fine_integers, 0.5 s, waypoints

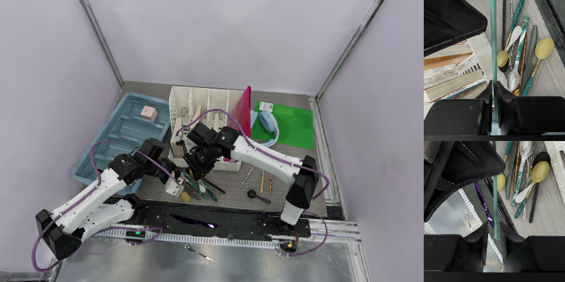R 124 62 202, -9 50 -86, 81 -47 -35, 20. L 151 134 172, 14 -69 -71, -72 42 -55, 4. Camera -185 -2 978, 51 2 -86, 7 -100 2
12401,6188,20214,-23195,-12329,-2253,1956,15125,13438,17169,11563,-24913,11047,440

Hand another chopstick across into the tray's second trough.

12568,4342,21827,-23557,-12121,-2587,2032,16840,14534,19103,12072,-24828,11341,0
